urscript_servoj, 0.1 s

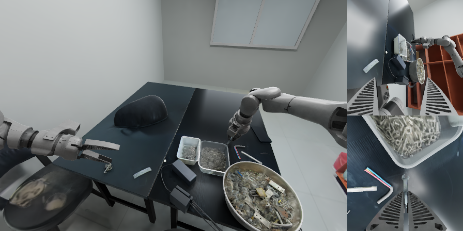R joints 21 -46 -88 -62 -26 22 58, 657 -328 50, 25 -4 -97, 70 70 16, 8. L joints 41 80 14 -86 -79 73 -62, 407 262 218, 13 -87 -48, -17 -50 85, 119. Base. Camera 51 23 669, 81 0 -59, 0 -100 0
servoj([0.3698, -0.8096, -1.5317, -1.0844, -0.4596, 0.3774, 1.0117]) # right
rq_move(239) # right
servoj([0.7121, 1.4019, 0.2365, -1.4942, -1.3788, 1.2691, -1.0866]) # left
rq_move(2) # left
set_base([0.000, 0.000, 0.0000])

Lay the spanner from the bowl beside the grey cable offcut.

servoj([0.3693, -0.7929, -1.5406, -1.0556, -0.4594, 0.3771, 0.9894]) # right
rq_move(255) # right
set_base([0.000, 0.000, 0.0001])
